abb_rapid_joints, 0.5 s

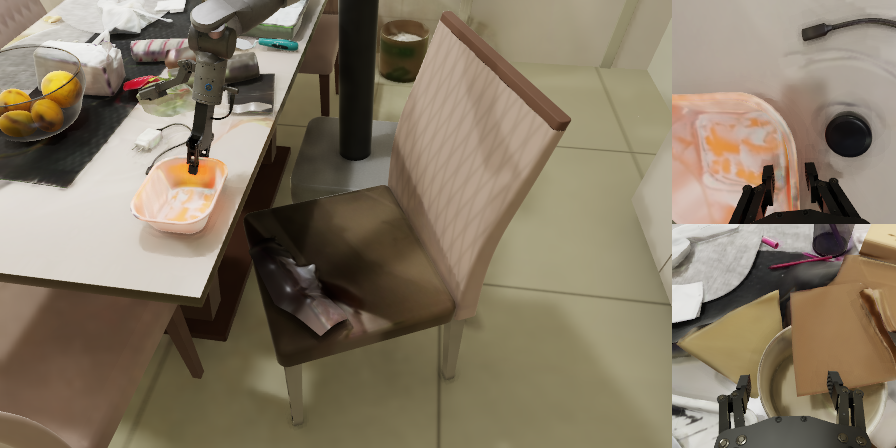R joints -9 20 -2 -125 30 62 -11, 461 -217 143, 79 13 -60, 15 -99 -1, 72. L joints -5 69 -5 -32 3 27 -48, 229 860 44, 19 40 -90, -1 -91 -41, 30. Camera -183 1629 710, 11 -69 -72, -99 -15 -1
T_ROB_R: MoveAbsJ [-8.6,19.6,-1.6,-124.9,29.7,61.6,-11.0], vmax, fine, tool0;
T_ROB_R: g_MoveTo 72.4;
T_ROB_L: MoveAbsJ [-5.4,68.8,-5.3,-32.5,3.1,27.2,-47.6], vmax, fine, tool0;
T_ROB_L: g_MoveTo 29.9;

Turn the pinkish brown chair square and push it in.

T_ROB_L: MoveAbsJ [22.4,71.2,-27.6,-49.2,-2.8,35.1,-47.1], vmax, fine, tool0;
T_ROB_L: g_MoveTo 39.2;
